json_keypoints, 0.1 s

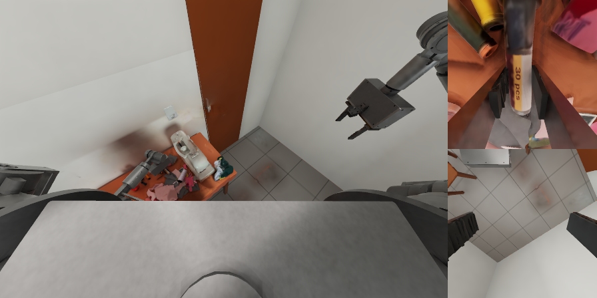R 427 -526 633, -1 -1 -100, 100 0 -1, 96. L 473 493 21, 0 0 -100, 77 -63 0, 22. Base. Camera 62 -1 1038, 53 0 -85, 0 -100 0
{"right": {"points": [428.8, -525.3, 753.2, 369.3, -526.5, 633.9, 485.3, -525.9, 632.4]}, "left": {"points": [472.7, 492.8, 141.3, 489.4, 479.8, 21.3, 456.6, 506.8, 21.3]}, "base": [0.0, 0.0, 0.000]}

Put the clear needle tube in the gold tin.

{"right": {"points": [428.8, -525.3, 753.3, 369.2, -526.5, 634.0, 485.2, -525.9, 632.5]}, "left": {"points": [472.8, 493.0, 141.4, 487.2, 481.7, 21.4, 458.8, 504.9, 21.4]}}
